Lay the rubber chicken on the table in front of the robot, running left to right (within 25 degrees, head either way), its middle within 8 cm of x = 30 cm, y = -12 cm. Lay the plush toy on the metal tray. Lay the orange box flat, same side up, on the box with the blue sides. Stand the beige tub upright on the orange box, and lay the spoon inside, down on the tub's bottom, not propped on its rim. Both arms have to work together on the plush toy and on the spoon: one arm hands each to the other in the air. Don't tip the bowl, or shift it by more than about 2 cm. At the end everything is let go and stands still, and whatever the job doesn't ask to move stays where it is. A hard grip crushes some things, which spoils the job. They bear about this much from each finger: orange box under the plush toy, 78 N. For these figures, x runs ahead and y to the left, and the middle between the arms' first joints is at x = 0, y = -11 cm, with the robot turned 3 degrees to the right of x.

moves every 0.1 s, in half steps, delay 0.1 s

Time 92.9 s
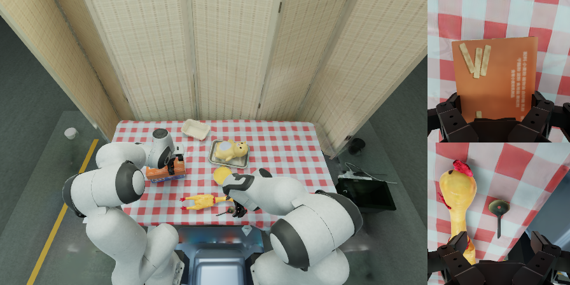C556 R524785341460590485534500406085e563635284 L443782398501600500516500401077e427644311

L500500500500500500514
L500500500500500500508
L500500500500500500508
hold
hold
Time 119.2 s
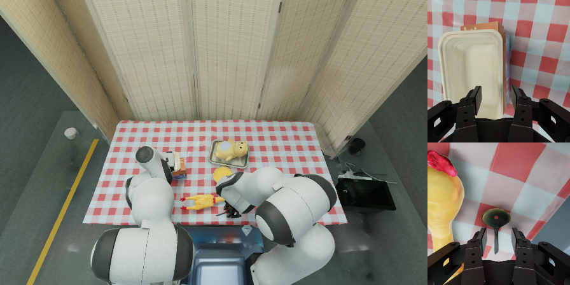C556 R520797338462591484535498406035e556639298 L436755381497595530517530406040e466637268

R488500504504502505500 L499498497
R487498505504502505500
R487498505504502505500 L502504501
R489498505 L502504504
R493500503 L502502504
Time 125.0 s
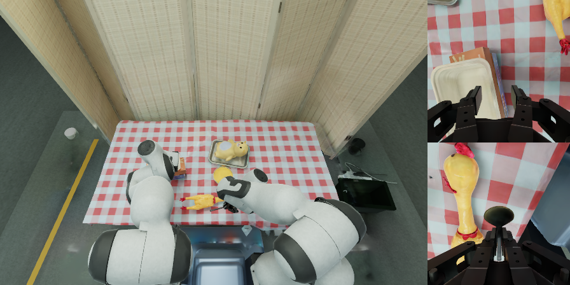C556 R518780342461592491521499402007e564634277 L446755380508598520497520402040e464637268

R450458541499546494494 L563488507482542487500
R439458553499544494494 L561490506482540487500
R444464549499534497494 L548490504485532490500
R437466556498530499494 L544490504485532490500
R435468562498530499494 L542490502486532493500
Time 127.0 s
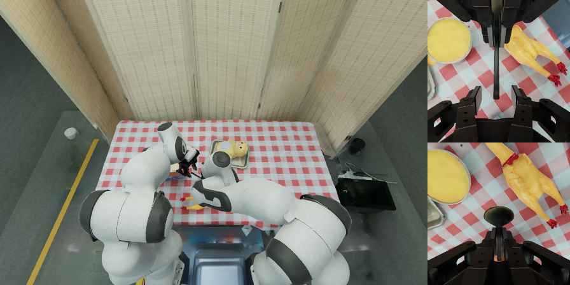C556 R489757370475595519444502417007e558635279 L475760379527595483446501416040e451636290

R486520510 L507520493501506503500
R492520504 L507520490499506504500
R498514499 L505518489499506504500
R501506496 L504512491499506504500
R503498495 L503506492499506504500
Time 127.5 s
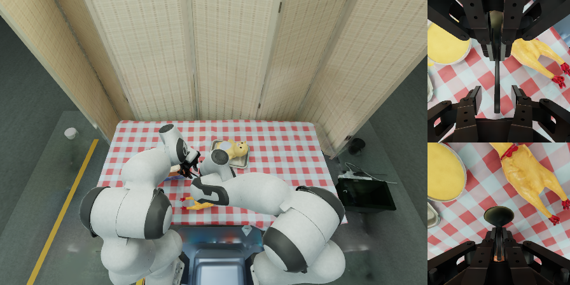C556 R487760372474595517443498418007e557636285 L476763379528595483445501416040e450636292

R505492496 L502504494499504504500
R505492496 L502502494501504503500
R505492496 L501502496501504503500
R505492496 L501502496
R505492496 L499500497
R507492497
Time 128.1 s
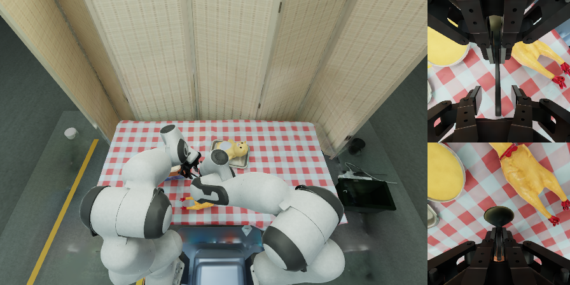C556 R487761372474595516443498418007e557636285 L476764379527595483444501417040e450636292

R505494496
R505496496 L496500499
R506498495
R506502495
R506504495
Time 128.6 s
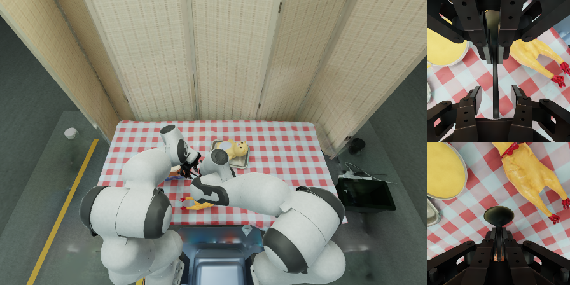C556 R487759372473595517444499417007e557636284 L476764378526595483444500417040e450636292

R505504493
R502502497
hold
hold
hold
L500498500500500500460
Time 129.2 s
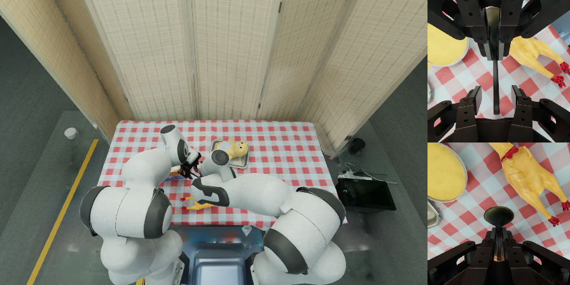C556 R487760371474595517444499417007e557636284 L476764378526595483444500417040e450636292

L500498500500500500460
L500498500500500500463
L500498500500500500479
L500498500500500500494
L500498500500500500494
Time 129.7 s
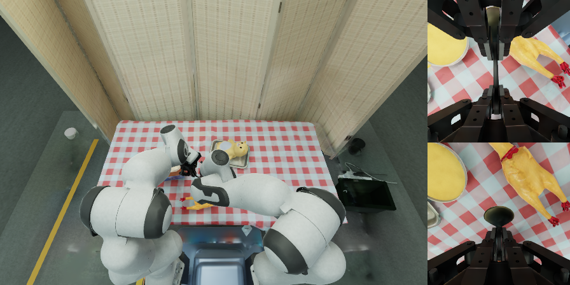C556 R487760371474595517444499417007e557636284 L476764378526595483444500417006e450636292

L500498500500500500494
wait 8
R500500500500500500536
R500500500500500500536
R500500500500500500536
R499498502500500500523
R499498502500500500511
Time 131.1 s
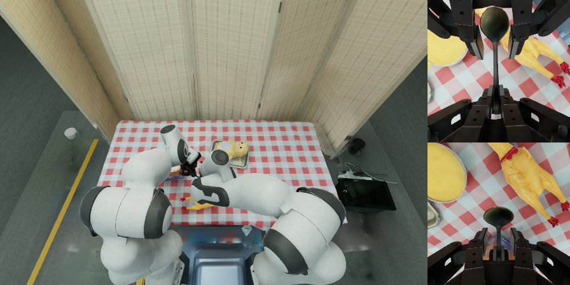C556 R487760371474595517444499417037e557636283 L476764379526595483444500417006e450636292

hold
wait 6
R508476496
R514450490
R545426492499500497500 L482480505501490506494
R571412493498500496500 L465462512502480511494
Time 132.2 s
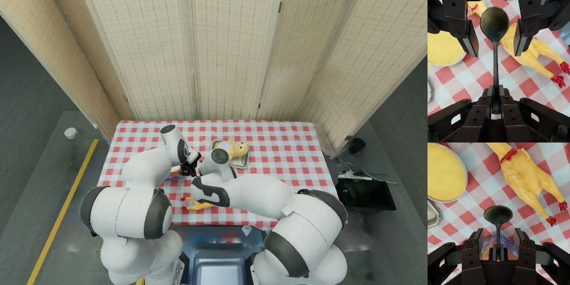C556 R488757371475596516444499417042e558635281 L476764379526595483444500417006e450636291

R590426499498500496500 L439454521505474513494
R600450503496500495500 L419454529507474515494
R602474507496498495500 L407460533505474513494
R572498501 L430476524503482509494
R571504503496498495500 L431486525502484508494
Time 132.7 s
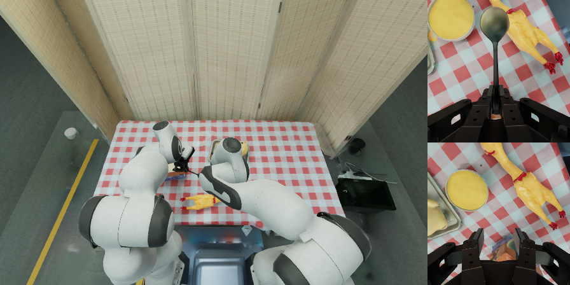C556 R504745372480597514443500418042e562635268 L465757383521597490457500410006e452635286

R575504504495498494500 L429490529500486507494
R589500505494496491500 L419492536502484508494
R573498507497496493500 L436494533501488506494
R578494507498496492500 L433496537501486506494
R579492509497496491500 L429500539501482506494
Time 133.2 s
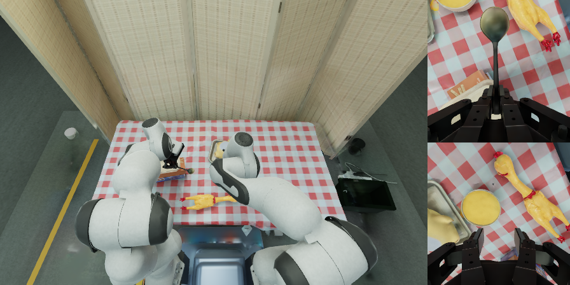C556 R517744374483598509443498418042e563635266 L451754386516598493466499406006e451635286

R589492508495496489500 L420502545503480507494
R569492509497496493500 L438506540502484504494
R570490512497496493500 L435508545502484504494
R574490512497494491500 L430508549503482507494
R585488515495494489500 L418508555504480508494
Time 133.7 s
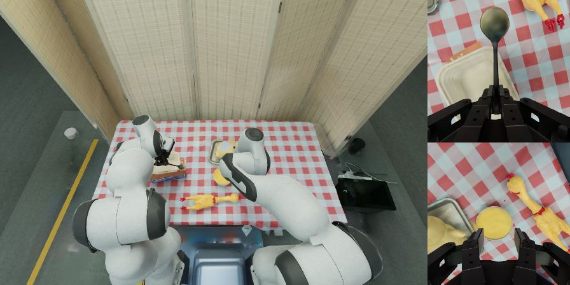C556 R531743375489599506443499418042e564635265 L438752390511599496477498403006e449635288

R566492514497496493500 L437510549504484505494
R570490515497496493500 L448522544503488502494
R575490515496494492500 L455534540502490501494
R586490516494494491500 L455542540503488502494
R591488519494494491500 L468556536502492501494
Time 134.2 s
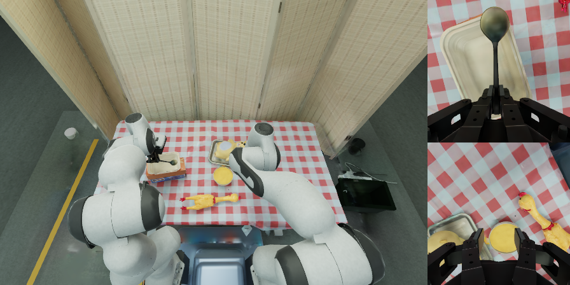C556 R545741377495600503443500418042e564635265 L427753394507600498487499401006e445636291

R588490520494494491500 L478564531
R574494520495494494500 L491566528
R549500517496494495500 L496552524
R524506514497494498500 L498550520
R506510512 L496546519
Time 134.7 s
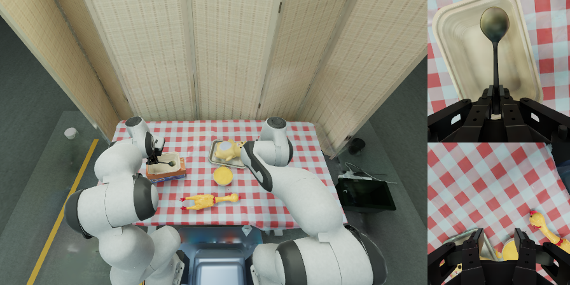C556 R560738379500600501443500418042e565635265 L424761396506600498490499401006e440637297

R499512512497494501500 L497546518
R498512513 L497546515
R498512513 L497542515
R498512513 L498540513
R499512512 L496538512
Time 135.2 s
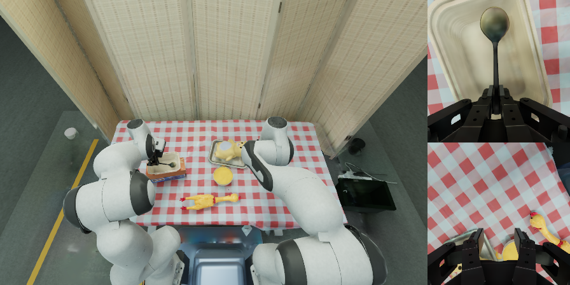C556 R561738379500600500445500417042e565634266 L424766397506600498489499401006e437638300

R499510509 L498538510
R500506507 L498538510
R499502504 L498532510
L499526509
L499522509
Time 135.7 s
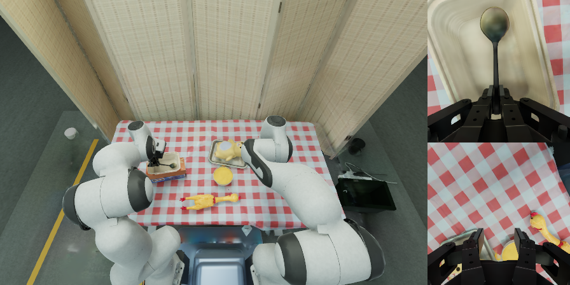C556 R560740380500600498446498416042e565634269 L424769397506600498490499401006e435639302

L499518509
L499518509
L499518509
L498518506
R502498497 L499514504
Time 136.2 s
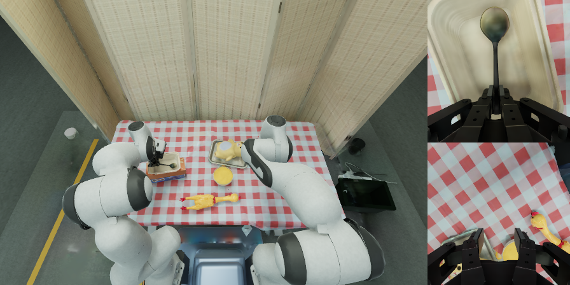C556 R560739381500600499446499416042e565634269 L423770398506600499489500401006e435639303

R501498496 L499508502
R501498496
R501498496
R501498496 L499494502
R501498496 L499494502
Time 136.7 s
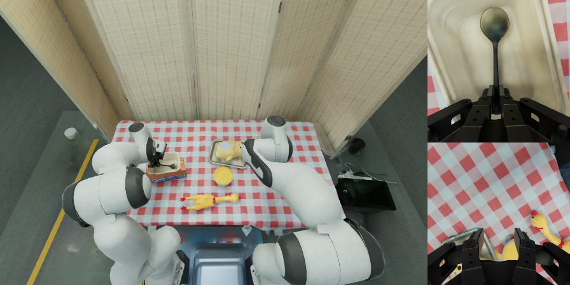C556 R560739381500600499446499416042e565634269 L423772398507600499490500401006e434640305

R501498496 L499494502
R501498496 L500494500
R501498496 L500494500
R501500496 L500494500
R501500496 L500494500
L500494500
L500496500
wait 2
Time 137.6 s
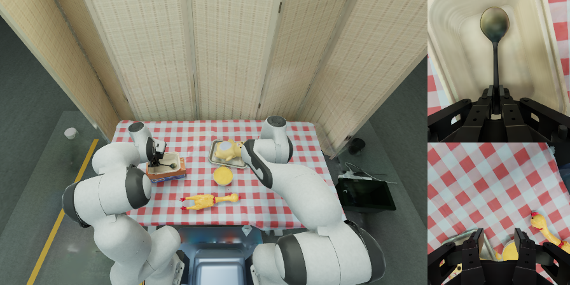C556 R561739380500600499446499416042e565634268 L423772398506600500490500401006e434640304

hold
hold
L501500498498500499514
L501500498498500499510
L501500498498500499510
hold
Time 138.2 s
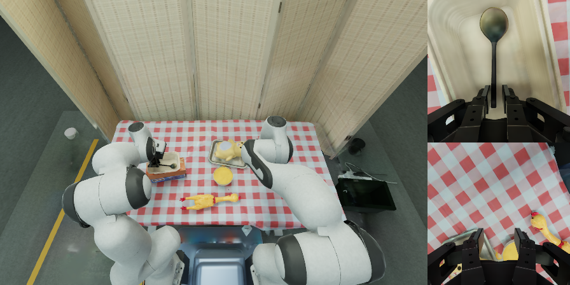C556 R561739380500600499446499416042e565634268 L423772398506600499490500401016e434640304

hold
hold
hold
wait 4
L502478501
L502452501
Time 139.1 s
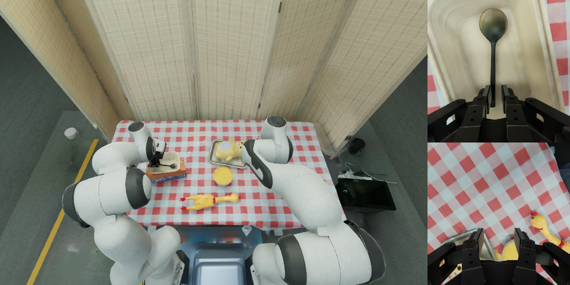C556 R561739380500600499446499416042e565634268 L423771398506600499490499401015e434640304

L502414501
L503382499
L505362496
L505354493
L505372493
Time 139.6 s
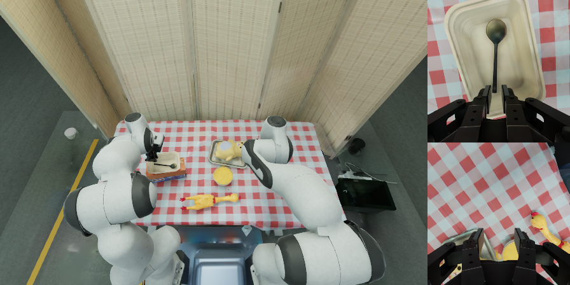C556 R561739380500600499446499416042e565634268 L423755399505600497491498400015e440637297

L505394493505502496500
L505438496503502495500
L504474498503502492500
L504498501503504492500
L504508501501504491500
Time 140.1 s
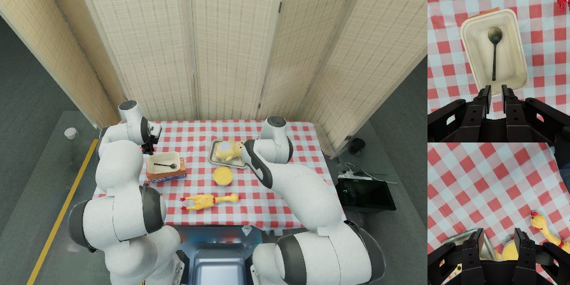C556 R561739380500600499446499416042e565634268 L423738398503600499491499400015e447635289

L504508501503504492500
L506508502503502492500
L504508501502502494500
L502508501
L503508499
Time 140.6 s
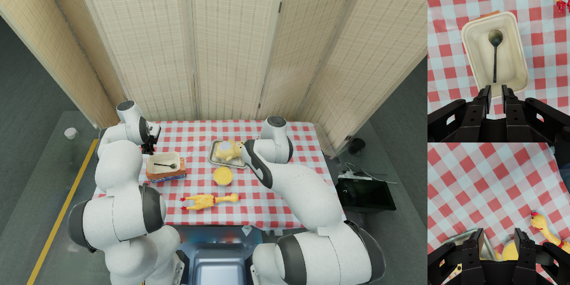C556 R561739380500600499446499416042e565634268 L423738398506600499490500401015e447635289

L502508501
L502504501
hold
hold
hold
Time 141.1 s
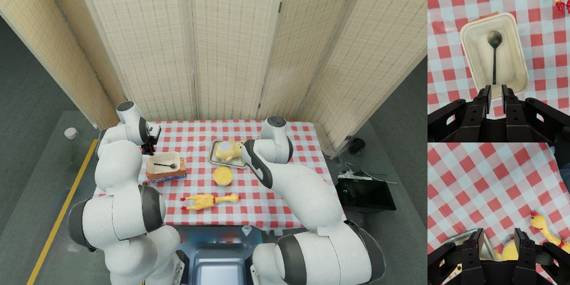C556 R561739380500600499446499416042e565634268 L423739398507600499489500401015e446635289

hold
hold
hold
hold
R500500500500500500540 L500500500500500500540
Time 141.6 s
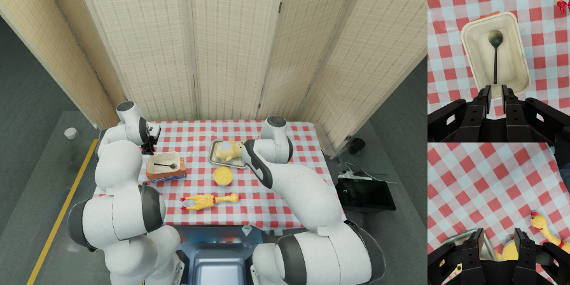C556 R561739380500600499446499416042e565634268 L423739398507600499489500401015e446635289

R500500500500500500540 L500500500500500500540
R500500500500500500540 L500500500500500500540
R500500500500500500529 L500500500500500500540
R500500500500500500516 L500500500500500500540
L500500500500500500528
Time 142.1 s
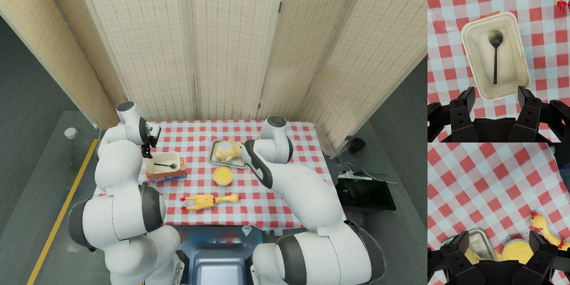C556 R561739380500600499446499416083e565634268 L423739398507600499489500401063e446635289

L500500500500500500515
hold
hold
hold
hold
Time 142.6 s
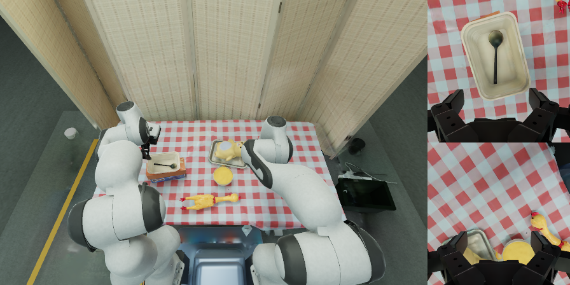C556 R561739380500600499446499416085e565634268 L423739398507600499489500401084e446635289

hold
hold
hold
hold
hold
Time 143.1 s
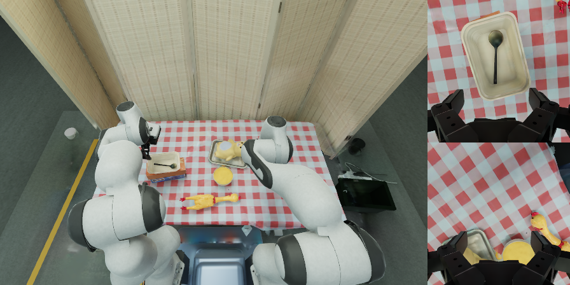C556 R561739380500600499446499416085e565634268 L423739398507600499489500401084e446635289

hold
hold
hold
hold
hold
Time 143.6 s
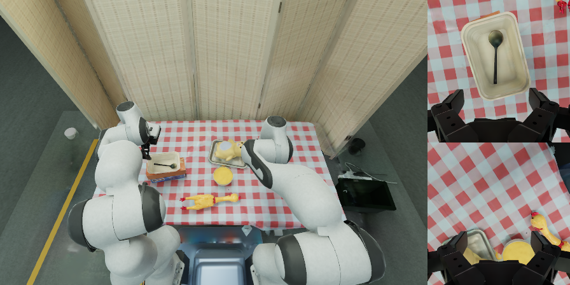C556 R561739380500600499446499416085e565634268 L423739398507600499489500401084e446635289

done
